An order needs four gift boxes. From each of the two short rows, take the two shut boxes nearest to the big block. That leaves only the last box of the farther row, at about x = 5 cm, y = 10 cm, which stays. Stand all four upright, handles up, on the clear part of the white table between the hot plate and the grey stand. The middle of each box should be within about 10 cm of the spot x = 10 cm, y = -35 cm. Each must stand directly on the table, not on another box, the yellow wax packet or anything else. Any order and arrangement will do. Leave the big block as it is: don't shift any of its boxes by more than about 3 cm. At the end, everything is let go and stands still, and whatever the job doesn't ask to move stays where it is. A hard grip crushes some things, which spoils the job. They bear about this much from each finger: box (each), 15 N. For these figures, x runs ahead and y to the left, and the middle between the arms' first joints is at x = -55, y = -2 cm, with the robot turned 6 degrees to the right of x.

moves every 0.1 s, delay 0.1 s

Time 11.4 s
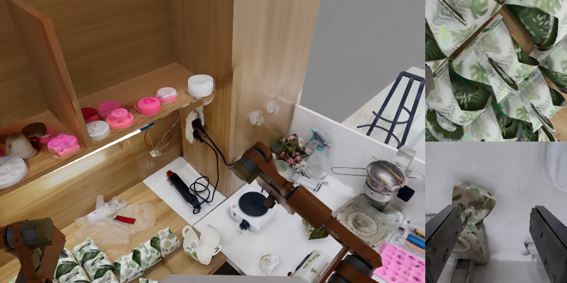C540 R554698407534593515443508582037e582665341 L394710360499597524504476597084e418711305

R439489490504473504500
R439491487504473504500
R439494485503473503500
R440495483503473503500
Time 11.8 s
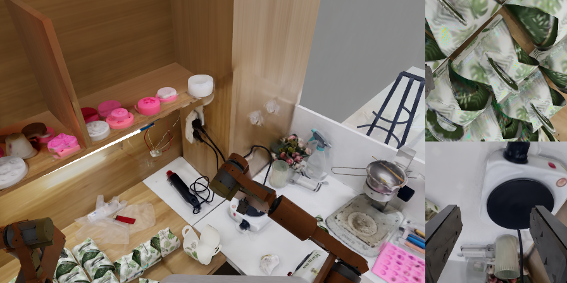C540 R528694404520593531415500553037e574666338 L394710360499597524504476597084e418711305

R440498480503473504500
R441500478503474504500
R442503475503474504500
R443505473503473504500
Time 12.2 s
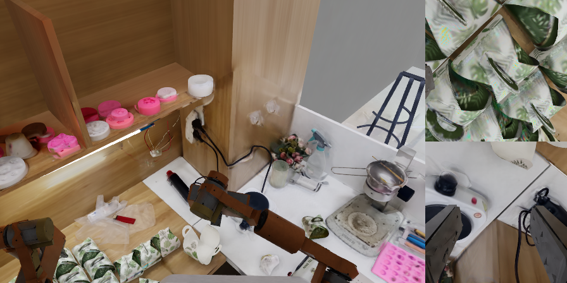C540 R502693396500592540401494515037e568667335 L394710360499597524504476597084e418711305

R445509471503473504500e497503497
R446510470503473504500e497502498
R447510470503473503500
R447510470503474503500
